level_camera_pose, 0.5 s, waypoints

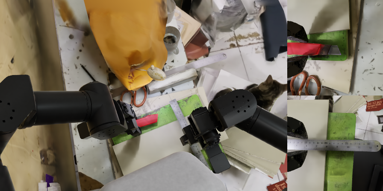R 162 1073 177, 0 100 2, -91 1 -41, 26. L -24 1089 230, 25 96 9, -33 -1 94, 30. Camera 1134, 0 96 29, 100 0 0
R540768294500600502409501459026 L494772308525596509467499594030

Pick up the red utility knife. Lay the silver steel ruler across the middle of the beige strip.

R525769288499600502408500462011 L489773305525596509470499595011
